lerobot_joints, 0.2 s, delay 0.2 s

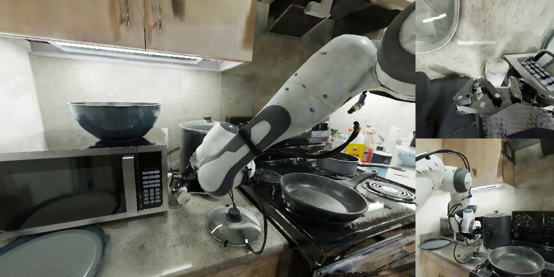R joints 7 40 14 -104 -9 178 28, 725 290 26, 49 30 -82, -5 95 31, 52. Camera 158 442 386, 88 -41 -24, -41 -91 3
{"j1.pos": 7.0, "j2.pos": 40.0, "j3.pos": 14.4, "j4.pos": -104.3, "j5.pos": -9.1, "j6.pos": 177.6, "j7.pos": 27.8, "grip.pos": 59}

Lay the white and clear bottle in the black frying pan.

{"j1.pos": 22.0, "j2.pos": 12.7, "j3.pos": 1.4, "j4.pos": -127.4, "j5.pos": -13.0, "j6.pos": 172.4, "j7.pos": 39.7, "grip.pos": 13}
